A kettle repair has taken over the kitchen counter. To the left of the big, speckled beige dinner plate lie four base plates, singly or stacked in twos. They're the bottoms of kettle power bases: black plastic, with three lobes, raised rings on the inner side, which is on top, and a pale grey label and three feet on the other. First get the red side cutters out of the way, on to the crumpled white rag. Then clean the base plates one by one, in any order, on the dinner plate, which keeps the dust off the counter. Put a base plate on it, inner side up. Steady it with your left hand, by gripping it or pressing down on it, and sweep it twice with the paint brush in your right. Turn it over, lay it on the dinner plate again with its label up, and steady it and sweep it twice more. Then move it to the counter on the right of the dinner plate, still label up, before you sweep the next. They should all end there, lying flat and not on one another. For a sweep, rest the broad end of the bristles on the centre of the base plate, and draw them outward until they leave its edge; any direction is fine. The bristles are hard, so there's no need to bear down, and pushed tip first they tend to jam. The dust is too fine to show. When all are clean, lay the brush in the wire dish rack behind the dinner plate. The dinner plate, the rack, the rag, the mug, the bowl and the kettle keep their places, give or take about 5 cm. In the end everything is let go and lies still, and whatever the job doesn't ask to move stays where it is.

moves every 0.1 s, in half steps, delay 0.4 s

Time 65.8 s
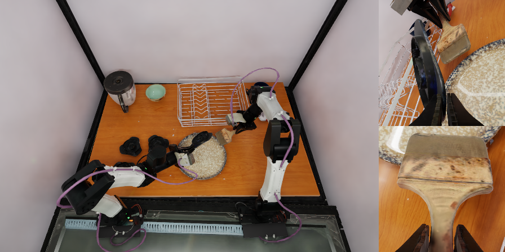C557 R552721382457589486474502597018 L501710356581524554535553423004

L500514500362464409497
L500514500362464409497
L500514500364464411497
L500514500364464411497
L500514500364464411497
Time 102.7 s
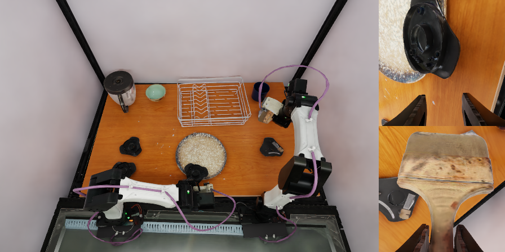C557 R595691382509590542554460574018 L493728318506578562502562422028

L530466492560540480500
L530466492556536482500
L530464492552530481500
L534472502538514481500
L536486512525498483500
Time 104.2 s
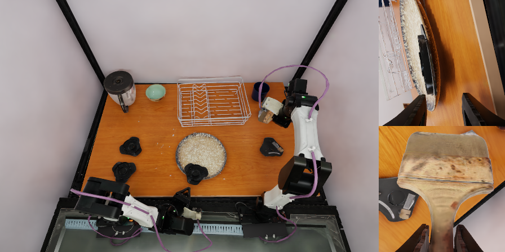C557 R595691382509590542554460574018 L494734316541542581479591463028

hold
hold
hold
R473514471494486506490 L507510507499496501500
R444530443489470512490 L513516515499492501500
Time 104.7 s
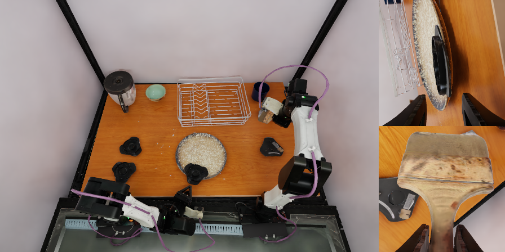C557 R595691382509590542554460574018 L496731316540538583483592466028

R422544434482456516490 L519522524499486501500
R408542440481448520490 L518522528497484500500
R405540464481442523490 L516518532496484496500
R405550472479440524490 L509514537496482496500
R406556479476440527490 L502514532497486497500
R406564485474440527490 L500512523497488497500
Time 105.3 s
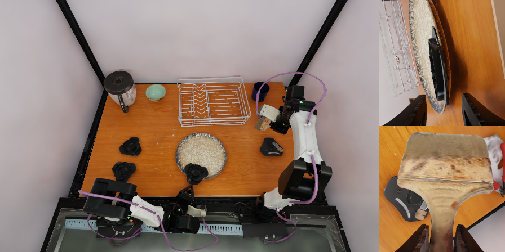C557 R589697374500593536545468583018 L498733319535539585482592465028

R406568490471440527490 L499510513497494497485
R407566496471440527490 L500508508497494497485
R405558506471440527490 L499508510497494497488
R406548520475440529490 L500508511497494497500
R409534537479446527490 L497510511499494499500
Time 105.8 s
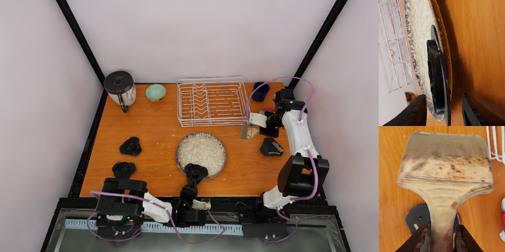C557 R574706373480596521518483597018 L500735324528539588486592464023

R415526543481452526490 L497508511499494499500
R430516532482464522490 L499506507
R442508519485472519490 L500502506
R462500494486482514490 L499502504497496497489
R473492482488490513490 L496502504497498497489
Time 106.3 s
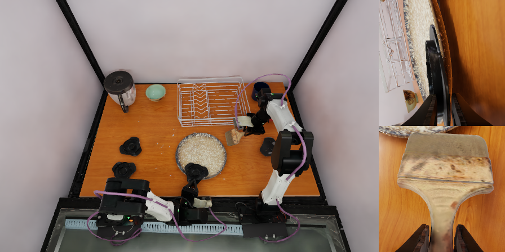C557 R559718380466594498486497599018 L500736326526539588486592463011

R477490478487494510490 L494504503
R480492481487496510490 L492516500494500503500
R481492482489496509490 L493518499493502504500
R480494483490496510490 L493518499493502504500
R483496483490496507490 L492486503494508503498
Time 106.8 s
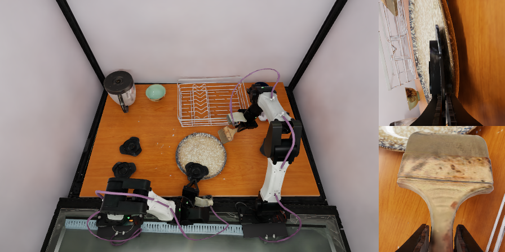C557 R555721385463592492476498597018 L501735327525536590490593465002

R487498488492498506490 L493456507497516503498
R493498493 L496448530494530506499
L504448551493542507499
L515452568496552504499
L530450570499560501499
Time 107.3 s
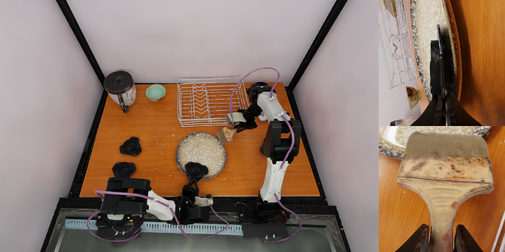C557 R552720383460591488474501597018 L500734328526538589489593464002

L538448562503566497499
L543448553507572496499
L542448546513574490499
L542446543518574487499
L539444540522574483499
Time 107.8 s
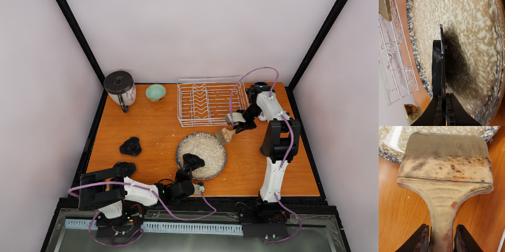C557 R552720383459590487474502597018 L496730343540549578476587457002

L540442539527574481499
L540450519524560484499
L545454499522544485499
L549446489522532485499
L547444492522522485499
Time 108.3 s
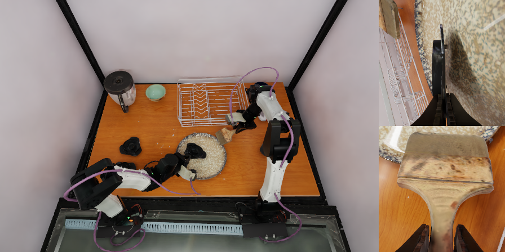C557 R552720383459590487474502597018 L496728356563548561467588465002

L537448499520516488499
L534450502520512488499
L527454504517508488499
L520464505513504490499
L509478505508500494499
